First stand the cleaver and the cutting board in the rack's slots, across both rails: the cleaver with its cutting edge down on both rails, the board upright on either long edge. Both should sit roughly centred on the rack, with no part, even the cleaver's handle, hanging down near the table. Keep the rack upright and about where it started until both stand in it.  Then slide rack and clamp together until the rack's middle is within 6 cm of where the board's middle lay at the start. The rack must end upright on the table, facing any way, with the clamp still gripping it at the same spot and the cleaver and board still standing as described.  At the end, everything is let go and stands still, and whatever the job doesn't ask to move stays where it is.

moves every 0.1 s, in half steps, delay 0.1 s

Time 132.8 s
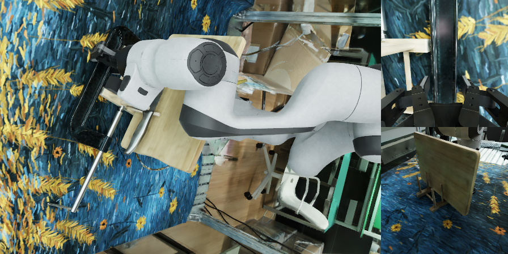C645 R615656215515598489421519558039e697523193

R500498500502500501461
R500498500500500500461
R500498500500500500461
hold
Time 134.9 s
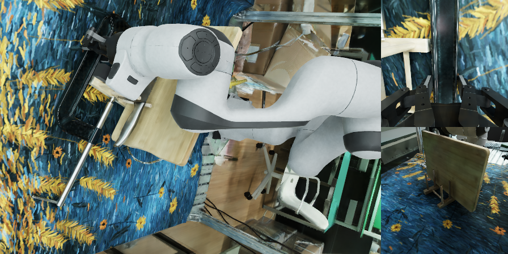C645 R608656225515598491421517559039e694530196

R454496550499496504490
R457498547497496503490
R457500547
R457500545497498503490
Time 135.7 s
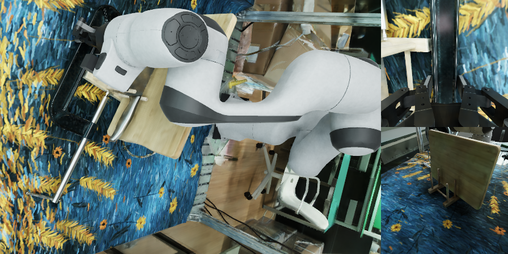C645 R606655227521597489421523557039e691535197

R459504545501502513490
R459504545501502513490
R460504543501504513490
R460504543501504513490
R460504543501504513490
R460504543501504513490
R474502528500500506522
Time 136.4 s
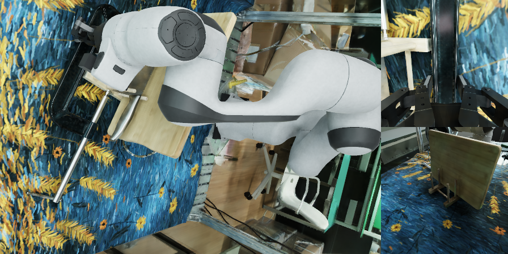C645 R605655227521597489421524556039e690536197

R488500513498498499522
R486492515498498499522
R487486511498498499516
R483468508498496501507
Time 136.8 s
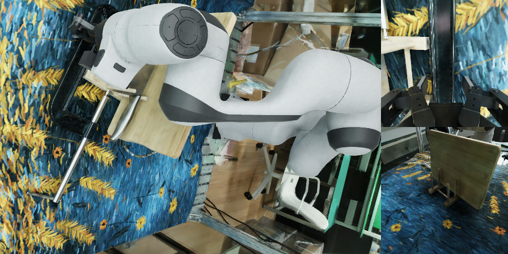C645 R604653229522597489421524557061e690536196

R481450508
R479430509
R479416509
R480418505496496501500
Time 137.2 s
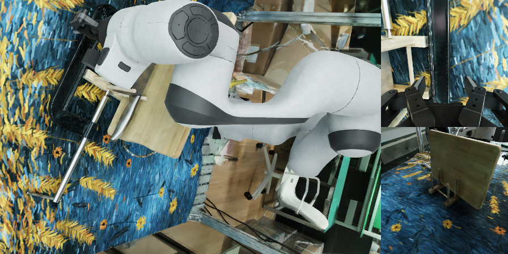C645 R602644231522597491421523558062e690535195

R481426501493496502500
R484444498491496502500
R487458495491496502500
R489474493491496504500
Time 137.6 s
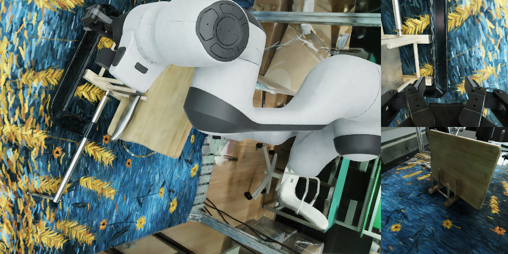C645 R600633233522597492422523558062e690533194

R490484491491496504500
R492492490489496503500
R495498488489496503500
R495500488489496503500
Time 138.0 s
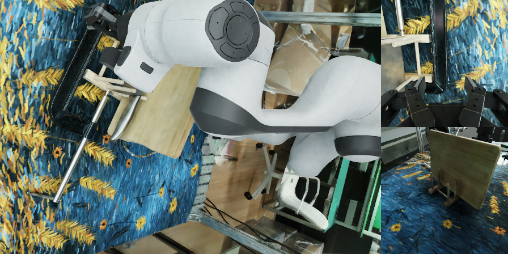C645 R599631234522597492422522558062e690532194

R495504486489494503500
R495504486489494503500
R495504488491496504500
R496504491493496502500
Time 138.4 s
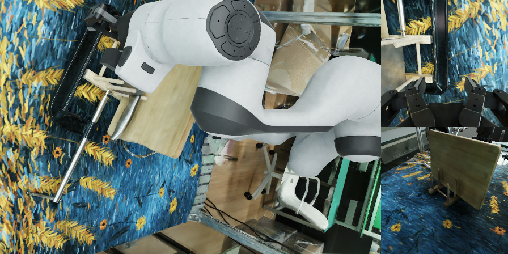C645 R599631233522597490421523557062e690532194

R497504497
R500504500
R499504502
R499504504
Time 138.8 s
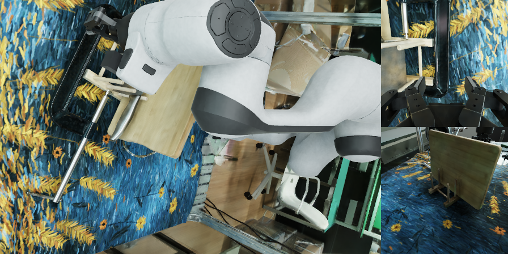C645 R599631232521597489420524555062e690532194

R499504504
R499504504
hold
hold
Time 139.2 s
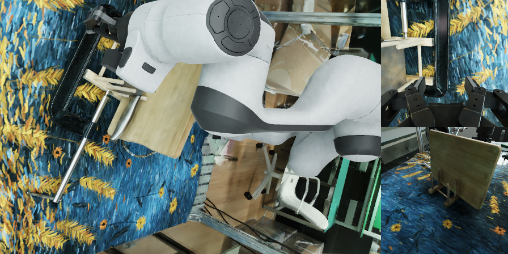C645 R599631232521597489420524555062e690533194

hold
hold
hold
hold
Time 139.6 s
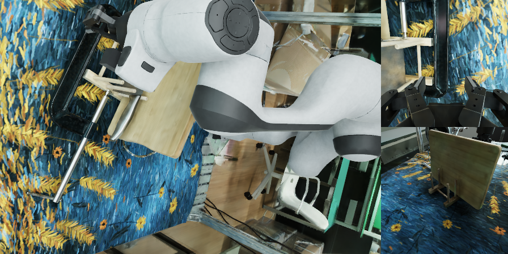C645 R599631232521597489420524555062e690533194

hold
hold
hold
hold
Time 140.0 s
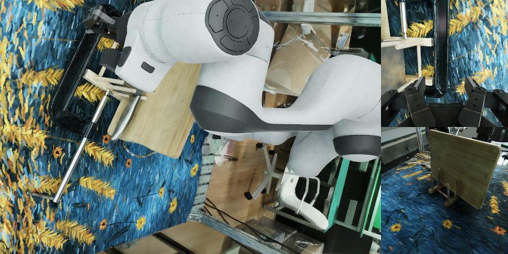C645 R598631232521597489420524555062e690533194

hold
hold
hold
hold
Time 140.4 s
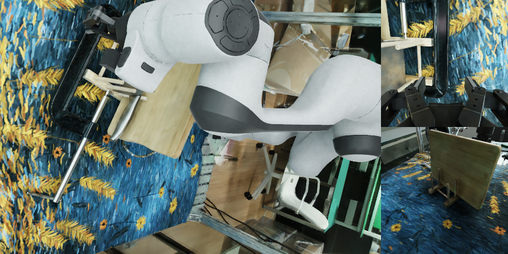C645 R598631232521597489420524555062e690533194

hold
hold
hold
hold
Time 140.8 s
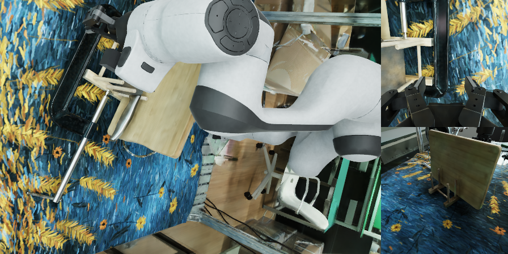C645 R599631232521597489420524555062e690533194

done
